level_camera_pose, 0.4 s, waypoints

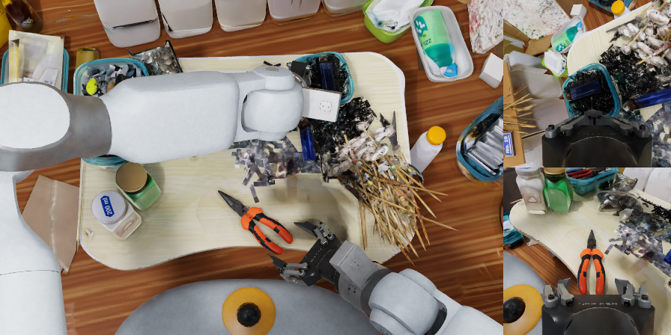R 58 1207 226, -55 71 44, 63 0 78, 71. L 98 1145 499, 25 85 46, -14 50 -85, 0. Camera 1246, 0 96 29, 100 0 0
R514802306445571544563500578071 L525786375525585546486550415000

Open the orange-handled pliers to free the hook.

R521792300445571544563500578072 L525789375525585546486550415000
